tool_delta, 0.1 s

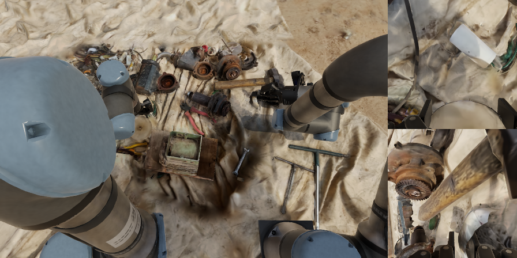R 249 830 488, -81 50 31, 46 87 -19, 21. L -223 788 354, -4 100 2, 89 3 45, 78. Camera 853, -1 93 38, 100 1 0

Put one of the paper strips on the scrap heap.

R500484500512499499501 L463486501504505452490
